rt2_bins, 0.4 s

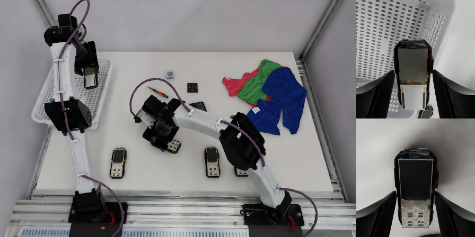R 262 79 35, 7 28 -96, 90 -44 -6, 56. L 507 382 180, 42 4 -91, 21 -98 5, 56. Camera -171 11 964, 50 2 -86, 1 -100 -1

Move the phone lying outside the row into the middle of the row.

0 96 98 127 132 118 11 134 68 56 131 128 152 219 135
